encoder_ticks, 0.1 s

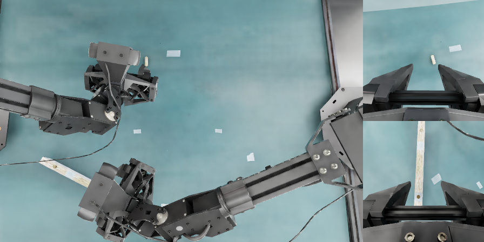R joints 23 40 -18 -43 47 72, -139 129 84, 29 61 -74, 91 -42 1, 54. L joints -3 17 31 -113 -58 49, 137 88 71, 77 -16 -61, -19 -98 3, 45. Camera -147 12 769, 21 -5 -98, -1 -100 5
2307,2499,1843,1564,2579,2865,54,2017,2240,2406,764,1391,2605,45

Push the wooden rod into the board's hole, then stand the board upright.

2318,2517,1790,1540,2617,2896,53,2016,2299,2301,685,1332,2626,43
